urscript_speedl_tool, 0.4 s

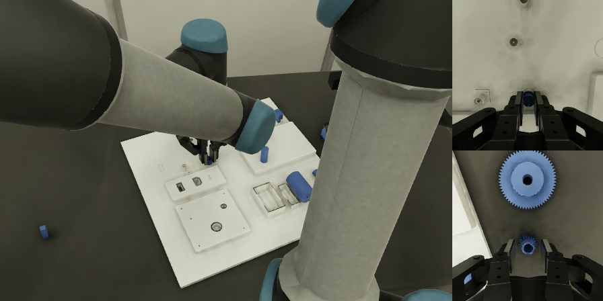R 268 668 634, 0 100 -1, 99 0 17, 29. L -32 668 621, 0 100 0, 91 0 42, 12. Camera 700, 1 72 69, 100 -1 0

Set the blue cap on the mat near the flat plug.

speedl(in_tool([0.019, -0.014, -0.059, -0.01, -0.06, -0.03]), a=5) # right
rq_move(167) # right
speedl(in_tool([0.009, -0.034, -0.059, 0.00, 0.00, 0.00]), a=5) # left
rq_move(254) # left
